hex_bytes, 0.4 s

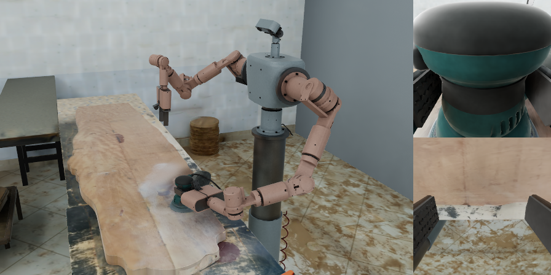R -235 684 2137, -4 100 -2, -35 0 94, 82. L -93 770 1503, -60 10 80, 80 0 60, 65. Camera 886, 0 34 94, 100 0 0

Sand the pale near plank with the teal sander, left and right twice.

80080080080080080000F8077A17508618227F5B48
